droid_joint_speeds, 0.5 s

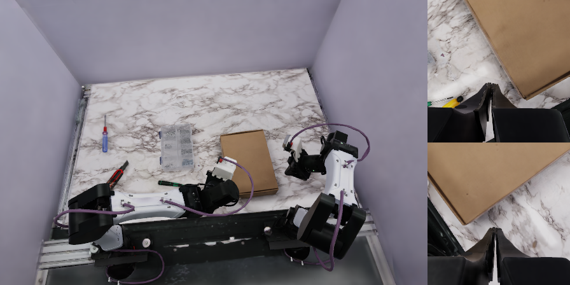R joints -31 67 45 -68 -44 -86, 187 -310 113, 34 61 -72, 83 -55 -7, 0. L joints -79 96 58 -12 -40 -35, 171 -60 104, 72 -36 -59, -47 -88 -4, 0. Camera -129 -25 949, 48 -3 -88, -9 -100 -2

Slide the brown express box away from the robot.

[0.00, 0.00, 0.01, -0.01, 0.00, 0.00, 1.00, 0.00, 0.01, 0.00, 0.01, -0.01, 0.00, 1.00]
